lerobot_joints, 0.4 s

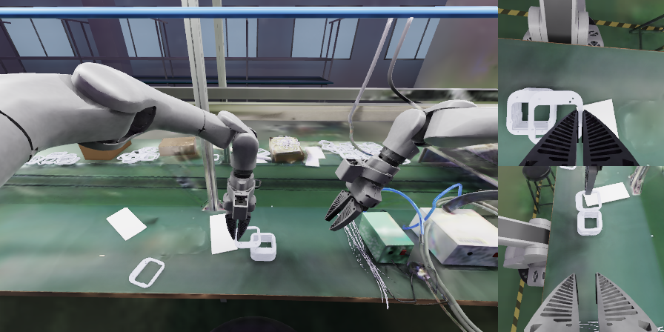R joints 45 -71 -129 -103 37 -17 62, 336 -238 161, 0 41 -91, 100 0 0, 33. L joints -30 11 128 -65 -7 -41 -64, 357 65 77, -8 10 -99, -2 99 10, 7. Base. Camera -117 24 627, 86 0 -50, 0 -100 0
{"right_j1.pos": 44.5, "right_j2.pos": -71.1, "right_j3.pos": -128.8, "right_j4.pos": -102.6, "right_j5.pos": 37.0, "right_j6.pos": -17.2, "right_j7.pos": 62.3, "right_grip.pos": 27, "left_j1.pos": -29.9, "left_j2.pos": 10.7, "left_j3.pos": 127.8, "left_j4.pos": -65.0, "left_j5.pos": -7.5, "left_j6.pos": -40.6, "left_j7.pos": -63.6, "left_grip.pos": 6, "forward.pos": 0.0, "left.pos": 0.0, "turn_left.pos": 0.0}

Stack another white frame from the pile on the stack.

{"right_j1.pos": 44.5, "right_j2.pos": -71.1, "right_j3.pos": -128.8, "right_j4.pos": -102.6, "right_j5.pos": 37.0, "right_j6.pos": -17.2, "right_j7.pos": 62.3, "right_grip.pos": 27, "left_j1.pos": -25.3, "left_j2.pos": 0.1, "left_j3.pos": 127.4, "left_j4.pos": -48.8, "left_j5.pos": -12.1, "left_j6.pos": -46.4, "left_j7.pos": -68.3, "left_grip.pos": 0, "forward.pos": 0.0, "left.pos": 0.0, "turn_left.pos": 0.0}
